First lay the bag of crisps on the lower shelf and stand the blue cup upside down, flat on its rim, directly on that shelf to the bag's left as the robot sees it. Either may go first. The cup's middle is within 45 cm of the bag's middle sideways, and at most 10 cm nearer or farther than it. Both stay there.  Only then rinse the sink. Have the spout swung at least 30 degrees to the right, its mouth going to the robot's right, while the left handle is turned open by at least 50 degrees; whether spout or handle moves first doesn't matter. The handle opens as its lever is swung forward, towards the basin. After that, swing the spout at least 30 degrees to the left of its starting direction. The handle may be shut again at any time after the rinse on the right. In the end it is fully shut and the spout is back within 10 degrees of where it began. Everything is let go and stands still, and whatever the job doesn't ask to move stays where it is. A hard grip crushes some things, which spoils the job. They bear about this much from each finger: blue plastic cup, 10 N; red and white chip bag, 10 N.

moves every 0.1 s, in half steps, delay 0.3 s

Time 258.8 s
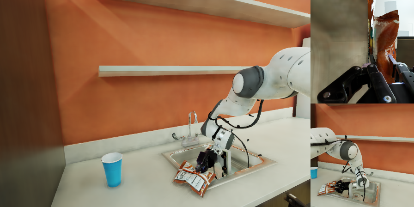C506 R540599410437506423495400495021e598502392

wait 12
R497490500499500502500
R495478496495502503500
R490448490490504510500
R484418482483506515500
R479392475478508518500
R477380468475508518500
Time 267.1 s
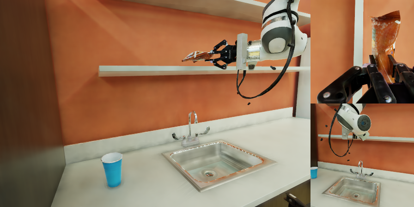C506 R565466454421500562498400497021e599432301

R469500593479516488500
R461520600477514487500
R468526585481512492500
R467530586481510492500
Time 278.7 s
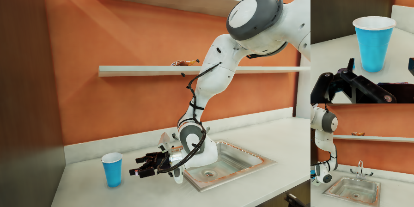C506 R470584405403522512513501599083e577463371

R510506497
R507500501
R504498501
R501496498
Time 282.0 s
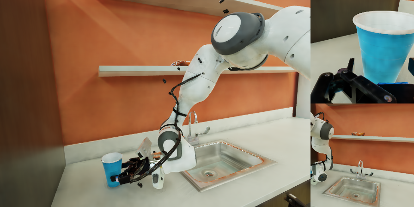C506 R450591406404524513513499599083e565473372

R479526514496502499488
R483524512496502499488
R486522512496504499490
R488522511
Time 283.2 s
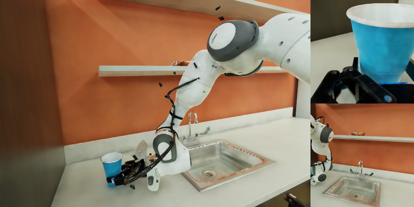C506 R446594408404525514515500599071e563478373

R501496498
R504496498
R504496498
R504496498
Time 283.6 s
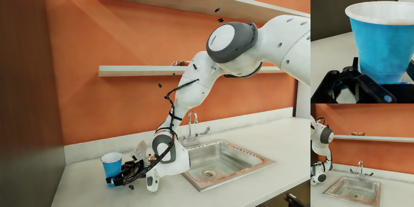C506 R446595408404525514515500599071e563478373

R504496498
R504496498
R504496498
R504496498
R504496498
R504496498
R504496498
R504498498
R504498498
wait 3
R500456503
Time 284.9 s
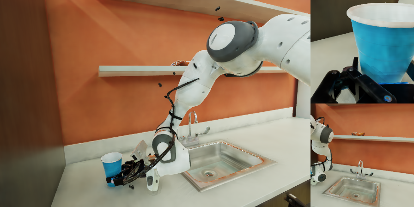C506 R446594408404525514515500599071e563478373

R500412503
R500376503
R501354498
R505376494
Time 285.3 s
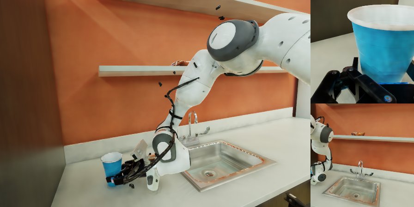C506 R446592408404525514515500599071e563476372

R507406491
R509450489
R506480492
R504498495
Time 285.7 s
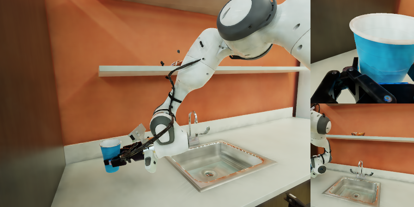C506 R445574409404525514515500599071e567465366

hold
hold
R496500502
R493498502
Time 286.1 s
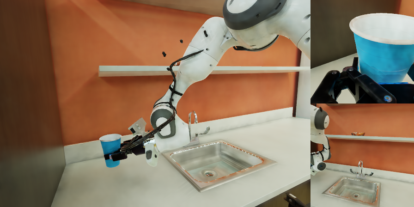C506 R446569408404526514514500599071e568460363

R494500501
R496502502
R496504502
R496504502
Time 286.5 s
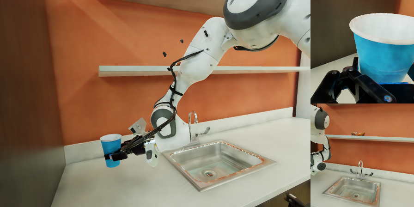C506 R446569408404526514515500599071e569460363

R496504502
R496502502
R496500505
R496498505
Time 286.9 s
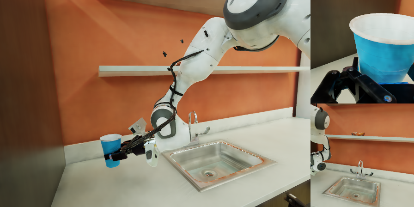C506 R446569408404526514515501599071e569460363

R496498505
R498500503
hold
hold
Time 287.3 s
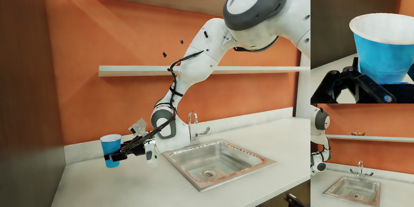C506 R446569408404525514515501599071e569460364

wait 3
R506486502504500501500
R513472503508500499500
R532436508520504498500
R551400510529506495500
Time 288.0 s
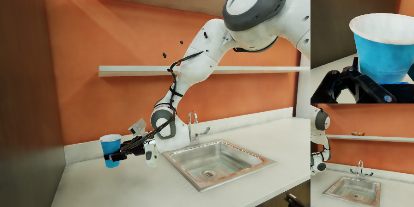C506 R446569408404525514515500599071e569460364

R571370508539508493500
R587352500543508491500
R596346495544508489500
R603346493546510488500
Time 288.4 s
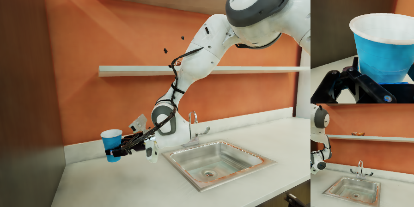C506 R447565411404523518516493598071e570459362

R605350494544510487500
R605354494545510485500
R603356496546512488500
R602356497546512488500
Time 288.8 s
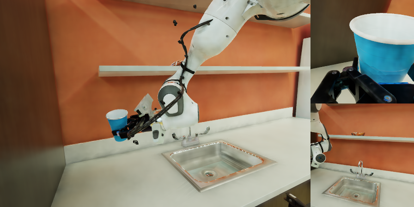C506 R456541415406519528521468593071e578444347

R602358497544512489500
R602358497544512489500
R601358499546512491500
R599360497546512491500
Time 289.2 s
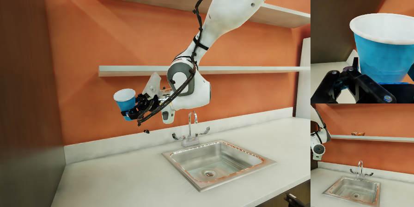C506 R467520417408516536523447582071e586435329

R598362502546512491500
R597366503544512489500
R596372515544514487500
R593378521545514485500
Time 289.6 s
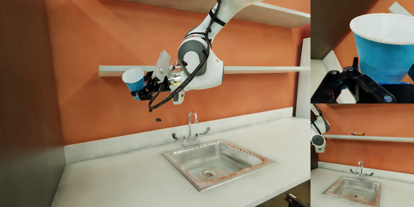C506 R478498420411509544525429565071e593432313

R591388537544514484500
R587394549542516482500
R584402567541518481500
R579404581540520478500
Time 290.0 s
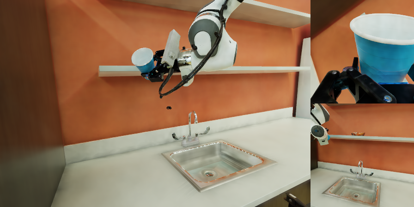C506 R489478424415501552526415545071e598432301

R572410596540520478500
R566416604539522477500
R544432605535520479500
R524448604532518479500
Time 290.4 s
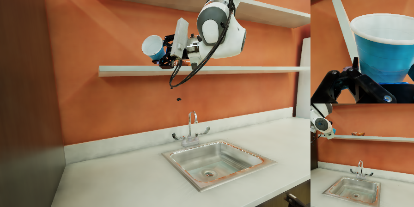C506 R501462434420495559523405523071e599432297

R508468583522512485500
R487478584521510486500
R471482587521510486500
R472486570516510490500
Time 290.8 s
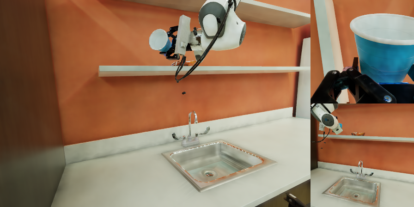C506 R508452446425490565517401504071e597432301

R460494573516508490500
R450498573516508490500
R448500568515506491500
R443502572515506491500
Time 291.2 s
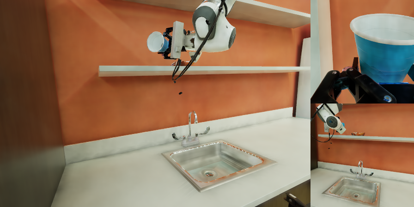C506 R505449457427486567510401491071e595431312

R445504572515506491500
R449502567513506490500
R464500551508506493500
R469500542507504495500
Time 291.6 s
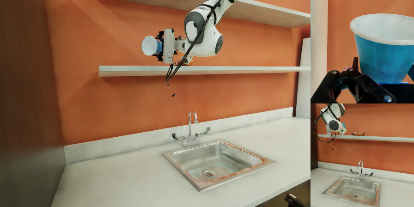C506 R497450465427483566506402482071e593433323

R470498535505504494500
R476498524504502495500
R482496513531510468500
R488498508558518444500
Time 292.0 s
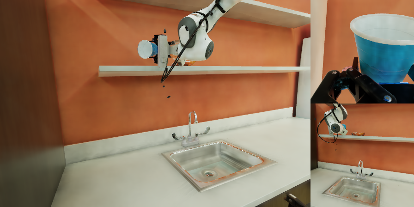C506 R492451472428481567504403476071e591435333

R495496503578524424500
R498498503587526413500
R499498502592526410500
R499498502594526408500
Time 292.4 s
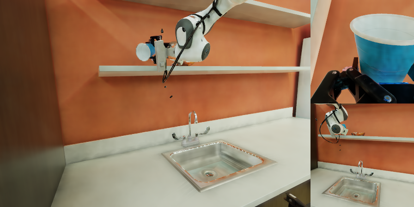C506 R490450474428480566487410459071e591436336

R499498502595526407500
R500496500595526407500
R500502500566518433500
R498506499538510459500
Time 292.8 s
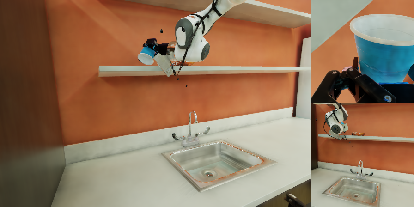C506 R489451474428481567447452430071e590436336

R498514499517506478500
R498518499507502488500
R500522497503502493500
R501522496502500494500
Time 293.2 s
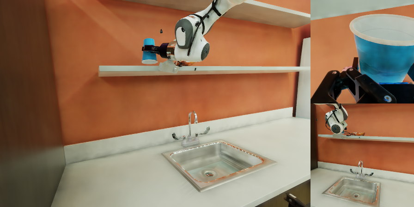C506 R489451475428481567433495426071e590436336

R502516494
R502514494
R502514491
R502512491
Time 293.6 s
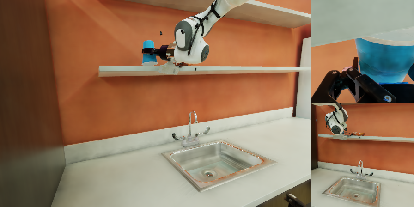C506 R489454475428482567432498427071e590436337

R502508491
R502504491504500498512
R502502491504500498512
R502502491504500498510
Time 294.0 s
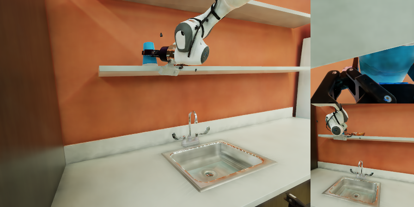C506 R489456475428482567432498427071e590437338

R502502491
R502500491
R502498491
R503498493
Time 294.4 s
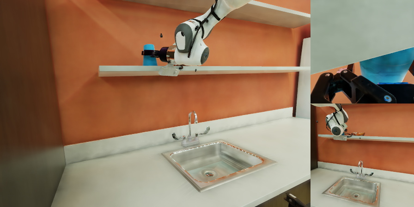C506 R489456475428482567432499427083e590437338

R503496493
R505496494
R504496495
hold
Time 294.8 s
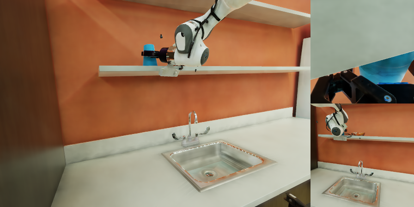C506 R489456475428482567432500427083e589437337

hold
hold
hold
hold
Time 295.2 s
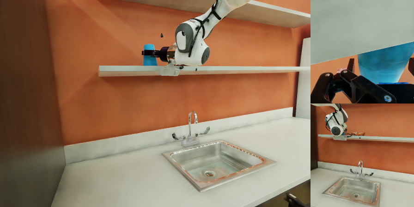C506 R489456474428482567432501427083e590436336

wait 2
R508500493
R517500485
R537498466
R558494447
R554492448
R563492437
R566494430
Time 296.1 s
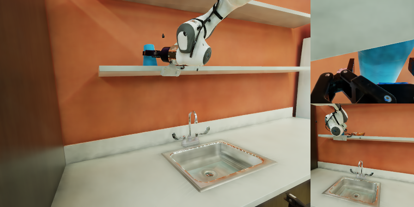C506 R491456473428482567432501427083e591435334

R558498437497498500500
R562510432490496500500
R562520429484496498500
R551522439484494498500
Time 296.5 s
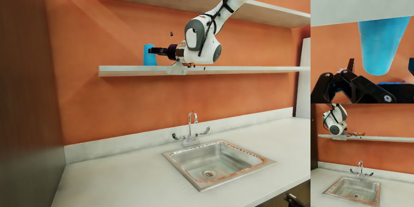C506 R499455467429481568431500428083e593433326

R550536440477494497500
R551552443468494495500
R544554451468496495500
R544564458461498497471
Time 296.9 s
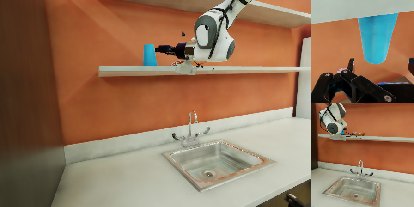C506 R508457458429485569431495428083e597431314

R539572464457500499471
R528562474464500500473
R524568483462502503482
R523576493459504506490
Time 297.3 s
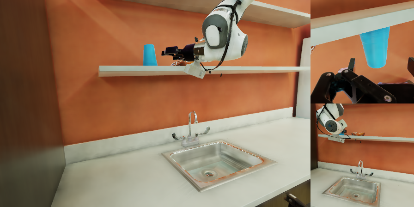C506 R516465452428496570432483429077e599431307

R518564497465504505500
R518570499462504506500
R519578505458506508500
R513566506465504505500
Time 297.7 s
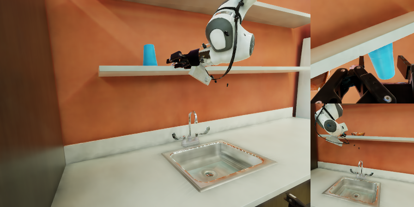C506 R520476449430506571432467435054e600431305

R514574508462504506500
R517584511458506505500
R513570510463504504500
R514576511462506506500
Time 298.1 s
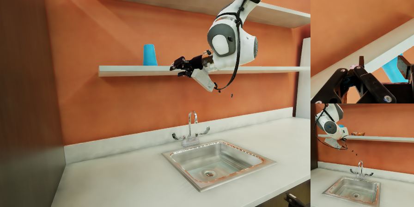C506 R524484449431514571432454443054e600431305

R516582512458506508500
R514570511463506504500
R514576514463506504500
R516582515459508506500
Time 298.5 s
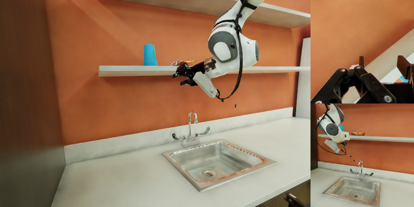C506 R527496449432524569434439456054e600431309

R514570514466506504500
R513578518463508504500
R513584526462510506500
R508574525466508504500
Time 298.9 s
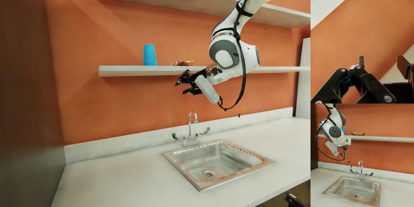C506 R530507450433533566436429470054e599431313

R508580532466510504500
R504584539465512505500
R503576544468512505500
R502582552466514504500
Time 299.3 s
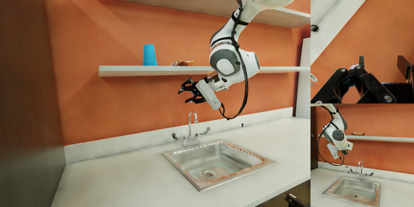C506 R533518451434540563439422486054e598431319

R499586558466516504500
R498586563469516503500
R498590567469516503500
R498592573470518502500
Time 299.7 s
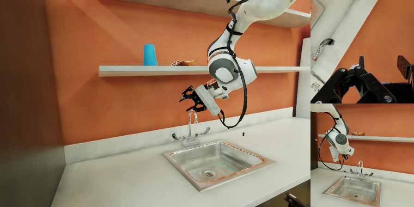C506 R534530453435547560443418503054e596433327

R499594576469520501500
R497570564477514500500
R496572566477514500500
R496574569477516500500
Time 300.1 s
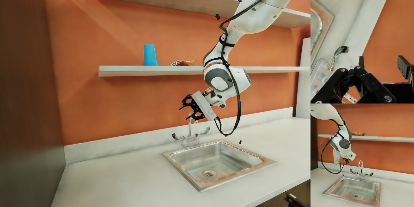C506 R535542459437553557448417519054e593436337

R498584573474520500500
R497570564480516499500
R496570563480514499500
R498566560482514501500
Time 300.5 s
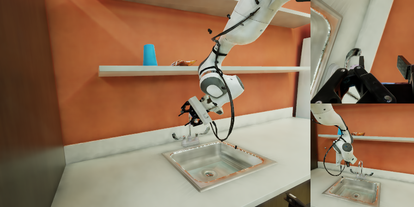C506 R535552464440558555452419532054e590441347

R499560558483514499500
R500554554484514498500
R500546551487512497500
R499538546488510498500
